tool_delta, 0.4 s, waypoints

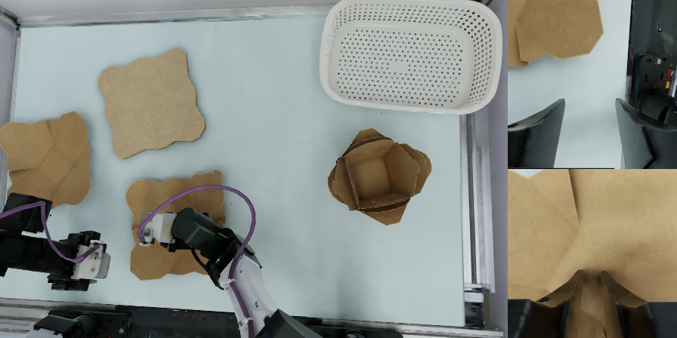R -282 852 -44, -80 58 14, 16 -2 99, 20. L -429 743 -123, 48 84 -26, -4 -28 -96, 57. Camera 872, -13 99 10, 99 13 0

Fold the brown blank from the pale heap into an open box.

R488497499501495503499 L466417535534557513502
